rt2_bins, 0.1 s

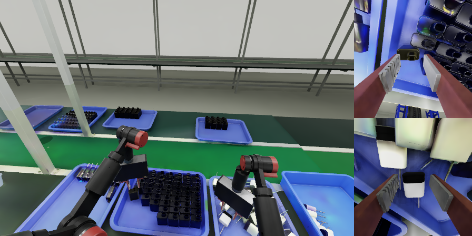R 458 -214 39, 1 0 -100, -68 -73 0, 47. L 532 201 94, 0 1 -100, 27 -96 -1, 34. Base. Camera 101 0 709, 86 2 -51, 3 -100 1

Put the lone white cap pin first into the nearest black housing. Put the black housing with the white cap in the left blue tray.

0 127 128 125 128 130 124 84 128 128 126 128 128 128 137 128 128 128
